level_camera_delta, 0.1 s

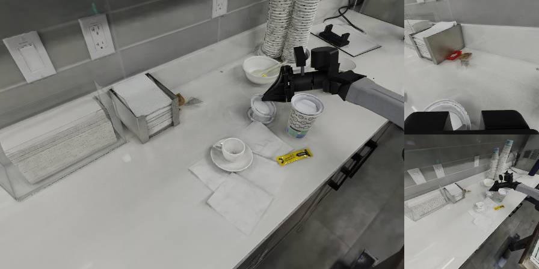R 221 542 664, -95 28 15, 19 14 97, 7. Camera 592, 1 74 68, 100 -2 0

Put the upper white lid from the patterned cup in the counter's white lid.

R498514500499502499495
